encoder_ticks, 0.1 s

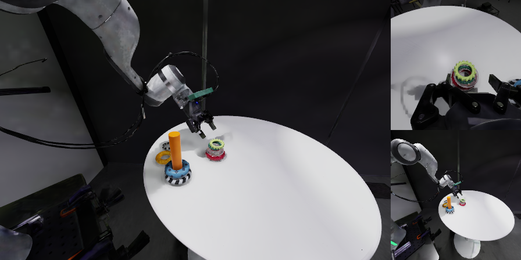R joints 1 36 7 -99 -60 120 -53, 674 -69 112, 13 -70 -71, -98 -18 -1, 88. Camera 255 -416 428, 60 64 -48, 72 -69 -2
2058,2452,2130,918,1366,3410,1442,88

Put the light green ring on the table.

2057,2461,2130,928,1369,3408,1434,88
